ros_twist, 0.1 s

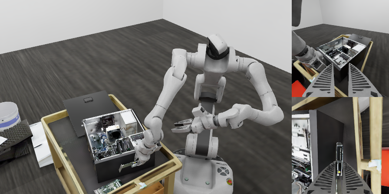R 494 -393 143, -21 -34 -92, 73 57 -38, 18. L 394 -188 374, -16 -85 -49, -98 19 0, 43. Base. Head -53 44. Camera 1517 -111 1347, -81 -18 -56, -22 98 0

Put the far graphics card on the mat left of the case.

right_twist: {linear: {x: -0.003, y: -0.005, z: -0.059}, angular: {x: 0.00, y: 0.00, z: 0.00}}
right_gripper: {position: 0.000}
left_twist: {linear: {x: 0.000, y: 0.000, z: 0.000}, angular: {x: 0.00, y: 0.00, z: 0.00}}
left_gripper: {position: 0.045}
cmd_vel: {linear: {x: 0.000, y: 0.000}, angular: {z: 0.00}}
head: {pan: 0.00, tilt: 0.00}
